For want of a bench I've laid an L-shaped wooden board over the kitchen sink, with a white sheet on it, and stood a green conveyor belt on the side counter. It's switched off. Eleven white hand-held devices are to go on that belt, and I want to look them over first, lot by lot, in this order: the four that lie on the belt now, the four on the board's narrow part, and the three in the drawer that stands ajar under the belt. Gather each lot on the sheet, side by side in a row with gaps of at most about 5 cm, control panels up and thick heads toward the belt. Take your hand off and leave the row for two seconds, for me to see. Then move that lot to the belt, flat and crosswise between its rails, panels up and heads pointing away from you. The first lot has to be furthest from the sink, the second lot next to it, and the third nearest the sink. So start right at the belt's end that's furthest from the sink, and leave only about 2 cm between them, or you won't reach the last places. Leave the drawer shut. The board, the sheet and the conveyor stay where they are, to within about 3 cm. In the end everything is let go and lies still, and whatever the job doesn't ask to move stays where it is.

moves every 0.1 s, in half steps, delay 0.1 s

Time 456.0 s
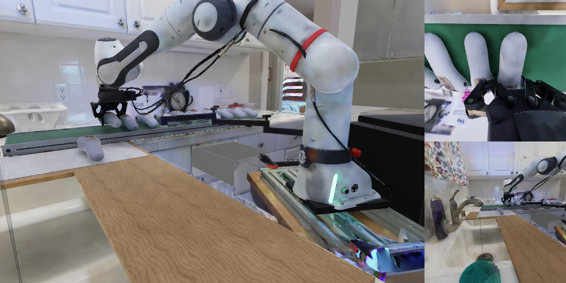C513 R388542519481592535419506442061e506457445

R485516506503498504515
R488512505504500502515
R495506504502500501509
R501506503
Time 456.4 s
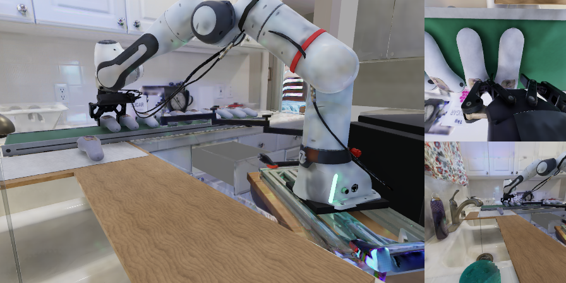C513 R386543520478591536420504441076e505458445

R504504502
R504504500
R503502499
hold
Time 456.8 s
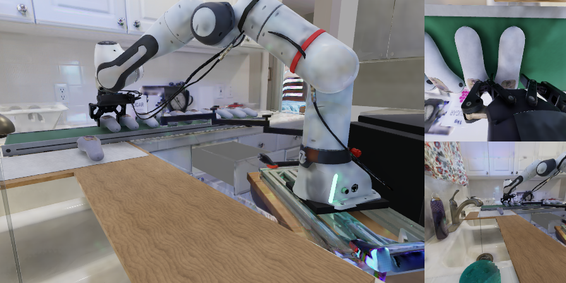C513 R386544520478591536419504441076e505459445

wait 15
R505486496
R507472492
R516438468
R524404445
R532410417500502500500
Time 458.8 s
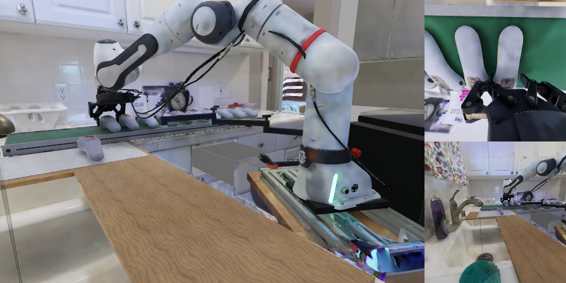C513 R385541519478590537420504441076e505457444

R543428398502502501500
R549456395
R552484394502502501500
R550498397503500504500
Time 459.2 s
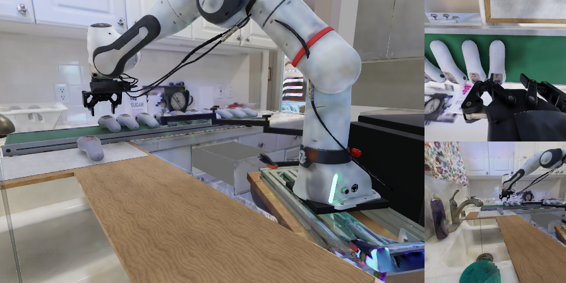C513 R387531505478589539419505442076e509445436

R546504404
R547506403502500505500
R543502401502500508500
R541498404502500508500
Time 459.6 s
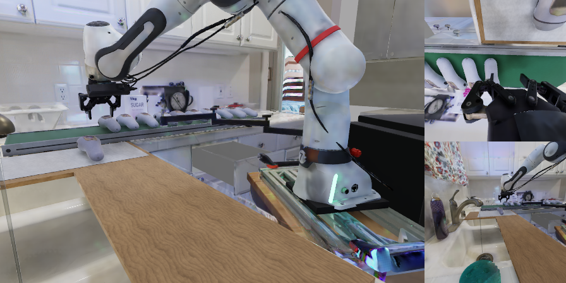C513 R391533492476588541418505442076e513437429

R541498401502500508500
R542498400502500508500
R539498405502500508500
R538498402501498507500
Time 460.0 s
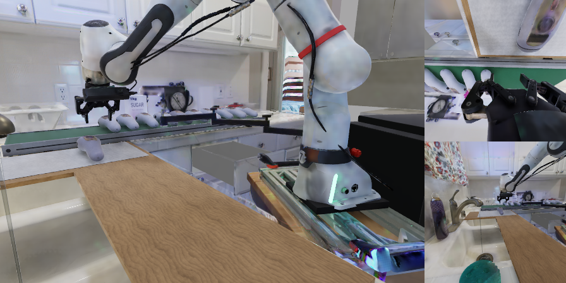C513 R394534478474586544418504443076e516432423

R538498402501498507500
R535498407501498507500
R534498405502500508500
R533498406502500508500
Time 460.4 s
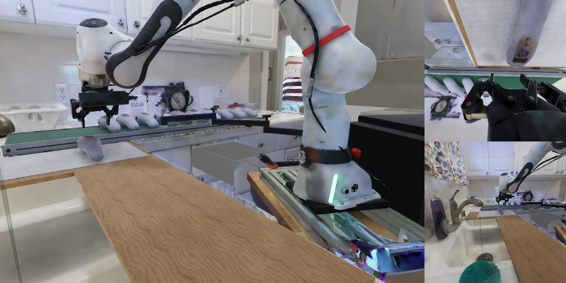C513 R398536464472585545418503443076e519429417

R531498410501500507500
R526496432499498506500
R522494444
R520492456500498504500
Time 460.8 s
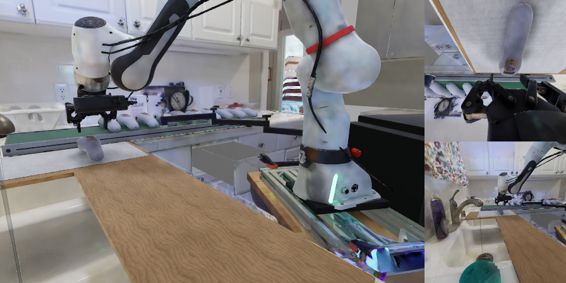C513 R401537452471583547417502444076e521426412

R518492460
R517492461
R515492465500498504500
R514492471
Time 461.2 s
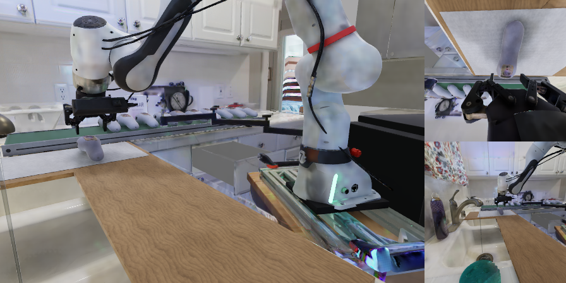C513 R402538448470583547417502444076e523426411

R514492475
R514492475
R513490477
R512490479
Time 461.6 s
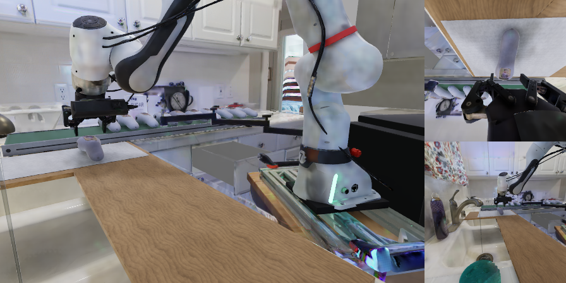C513 R403538444469582547417501444076e523425409

R510488482
R509488489
R508488493
R509490496
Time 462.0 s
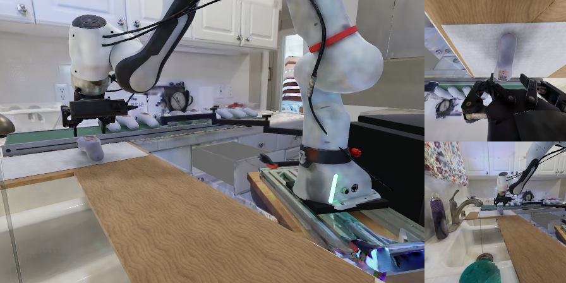C513 R403538443468582547418501443076e524425409

R509490496
R507490495
R507492495
R505496496
hold
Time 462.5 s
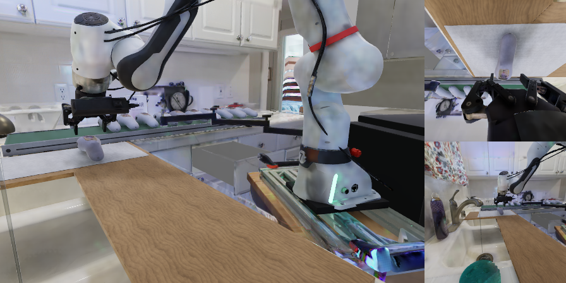C513 R404536442468582547418500443076e525424409

hold
R497502501
R496502500
R496502500
R496502500
R496502500
R496502500
R496502500
R496502500
R494522506
R493544512502498501500
R488564518
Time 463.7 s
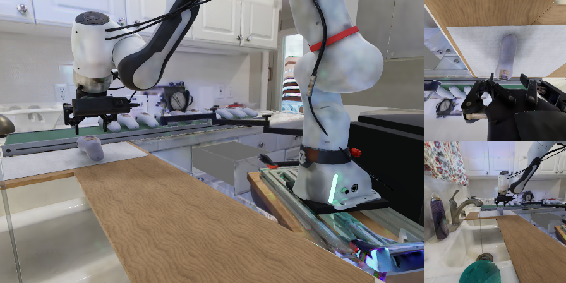C513 R405537442468582547418501443076e525424409

R484576525
R481576526
R474570527
R471552523
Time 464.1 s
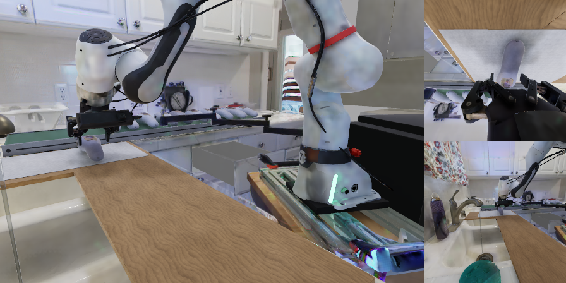C513 R405546444468582547418501442076e521427409

R472540519
R476524514
R480512512
R486504508
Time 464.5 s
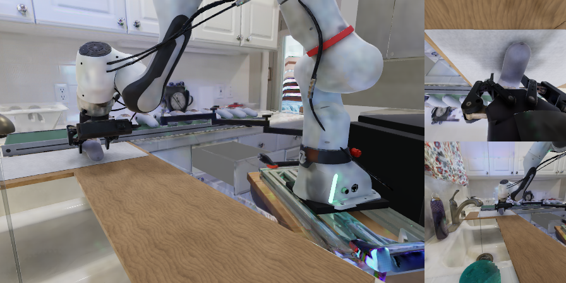C513 R403552446468582547418502442076e517431409

R492500507
R492502507498500504460
R492502507498500504460
R493502508499500502460
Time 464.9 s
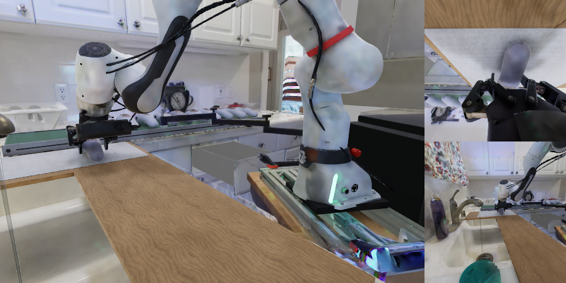C513 R403552446468582547418501442062e516431409

R493502508499500502460
R495504509499500502460
R495502509499500502460
R496504507499500502460
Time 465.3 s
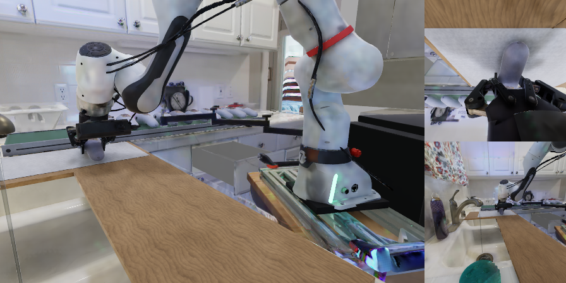C513 R402552446467582547419501442058e516431409

R497504505
R497502501
hold
hold
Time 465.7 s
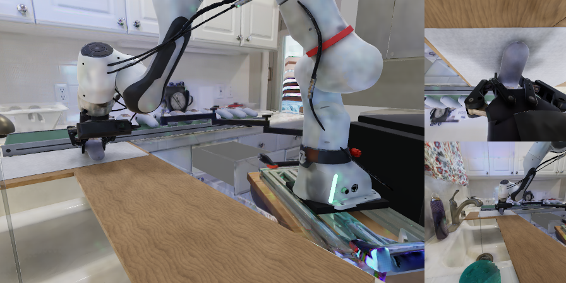C513 R402552447467582546418500442058e517431409

R498490495
R499478490
R502434488
R509388484
R510392485
R518410487
R524442490
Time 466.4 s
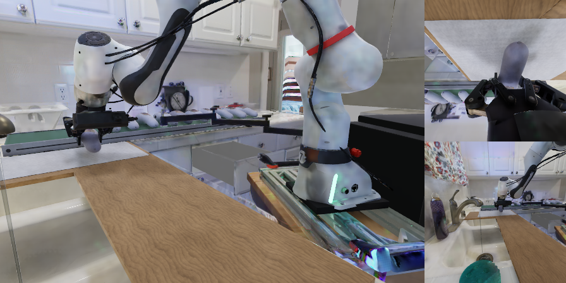C513 R400544446465581547418498442058e519429410

R528470490499500493490
R530484491499500493490
R528486490499500493490
R523482492498500495490
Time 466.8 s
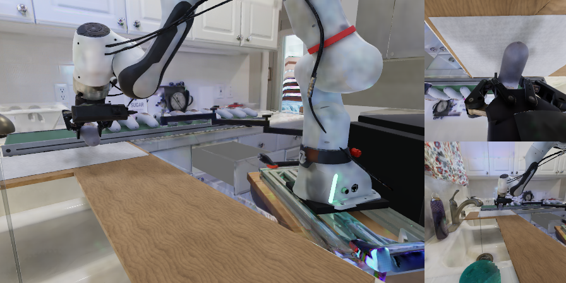C513 R401540446466581547418499442058e522426410

R516482493
R509484496
R504492500
hold
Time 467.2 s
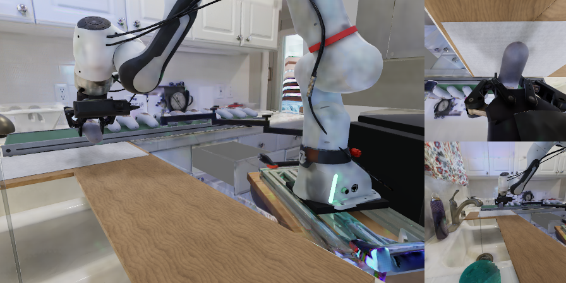C513 R403538445467582547418500442058e524424410

R496506503
R495508502
R493506501
R493504501
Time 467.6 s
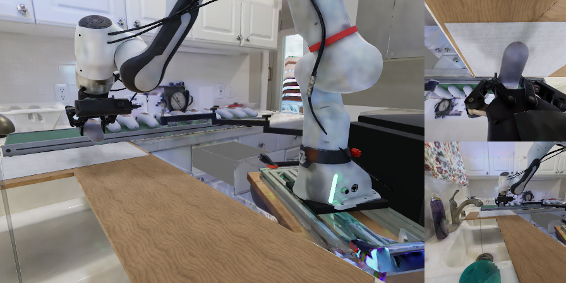C513 R404538445467582547418500442058e525424410

R493504501
R493504501
R493504501
R493504501
R493504501
R491502500
R491500500
R493498501
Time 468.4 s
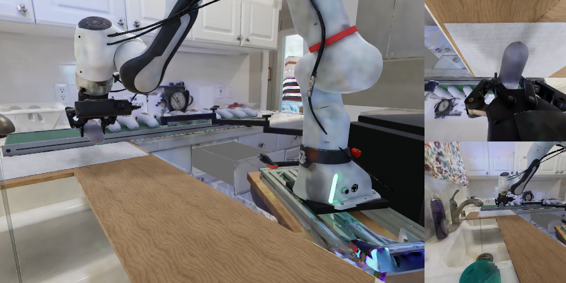C513 R404538445467582547418501442058e524424410

R496498500
hold
hold
hold
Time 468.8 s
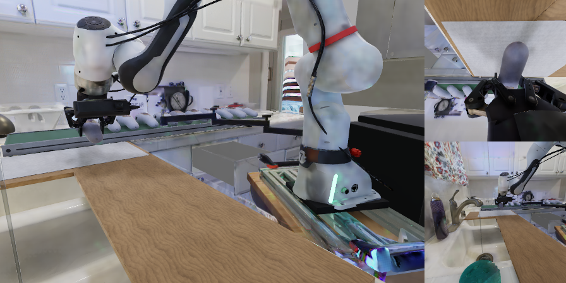C513 R403538445467582547418500442058e524425410

R490478522
R479454543
R467446564
R463448575
R462458577
